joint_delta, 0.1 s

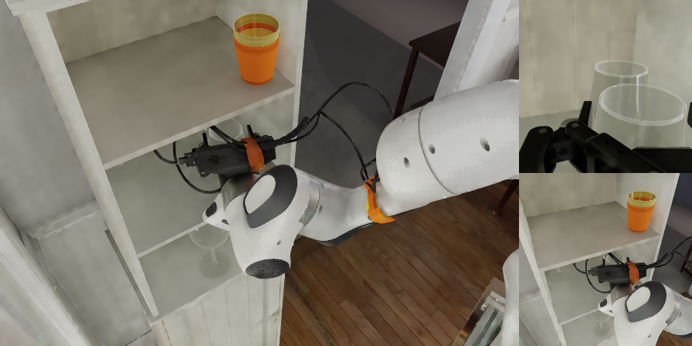R joints 47 4 -27 -131 -114 118 -39, 658 48 344, 82 -56 -7, -56 -83 2, 88. Camera 146 513 981, 45 -50 -74, -74 -67 0

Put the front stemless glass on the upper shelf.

R500504500501487503518500
